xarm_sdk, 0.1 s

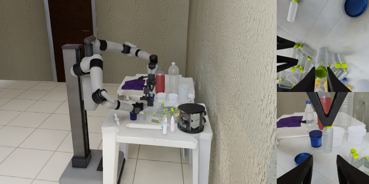R 434 26 131, 18 98 -2, 98 -18 1, 34. L 448 81 179, 1 -1 -100, 18 98 0, 16. Camera 515 -1759 832, -9 94 -34, 100 9 0
right.set_servo_cartesian([433.9, 25.9, 131.4, 162.8, -88.8, 96.9])
right.set_gripper_position(320)
left.set_servo_cartesian([447.7, 81.2, 178.9, -179.8, 0.6, 169.6])
left.set_gripper_position(152)

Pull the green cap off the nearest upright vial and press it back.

right.set_servo_cartesian([434.0, 26.0, 132.7, 170.5, -89.1, 89.1])
right.set_gripper_position(348)
left.set_servo_cartesian([447.6, 81.2, 178.8, -179.8, 0.7, 169.6])
left.set_gripper_position(88)
